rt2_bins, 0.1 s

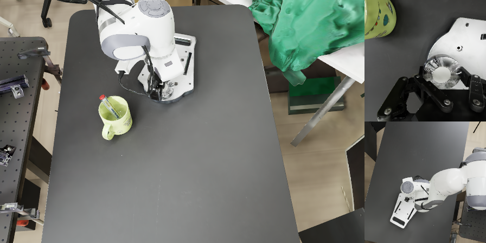R 554 93 49, 0 1 -100, 33 94 1, 72. Camera 577 -449 910, 3 44 -90, 100 -6 1

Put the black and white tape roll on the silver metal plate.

0 132 146 128 128 129 133 163
